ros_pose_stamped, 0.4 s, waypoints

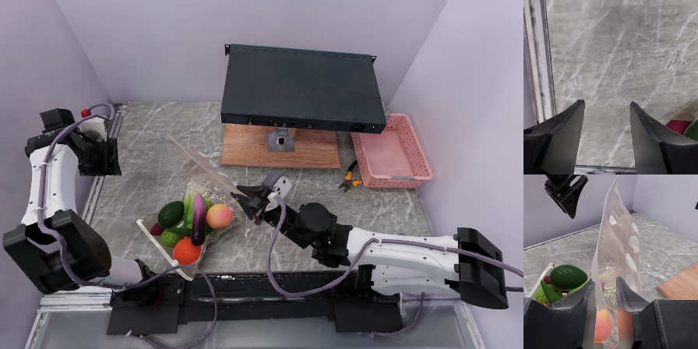R 178 45 280, 59 80 13, 80 -59 4, 17. L 306 423 168, 49 1 -87, 3 -100 0, 44. Camera -122 8 855, 52 -3 -86, -2 -100 2
right_pose: {position: {x: 0.1784, y: 0.0452, z: 0.2802}, orientation: {x: -0.582, y: -0.312, z: -0.677, w: 0.325}}
right_gripper: {position: 0.0166}
left_pose: {position: {x: 0.3062, y: 0.4228, z: 0.1678}, orientation: {x: -0.967, y: -0.016, z: -0.254, w: 0.003}}
left_gripper: {position: 0.0445}

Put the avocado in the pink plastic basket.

right_pose: {position: {x: 0.1696, y: 0.0454, z: 0.2717}, orientation: {x: -0.583, y: -0.318, z: -0.662, w: 0.348}}
right_gripper: {position: 0.0311}
left_gripper: {position: 0.0437}
